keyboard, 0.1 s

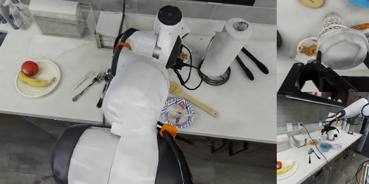R 111 733 557, 7 95 32, -98 0 21, 76. Camera 915, 0 89 45, 100 0 0

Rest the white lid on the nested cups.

> x40
